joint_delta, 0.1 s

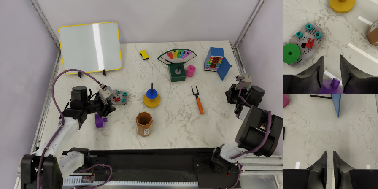R joints -31 87 30 26 -30 -15, 354 -417 66, 89 7 -44, 6 -100 -4, 10. L joints -6 59 30 -13 41 32, 256 179 119, 49 -71 -50, -83 -56 -1, 29. Camera -165 11 963, 50 3 -87, 0 -100 -3

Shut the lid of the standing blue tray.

R498572570536500497499 L500500500500500500501
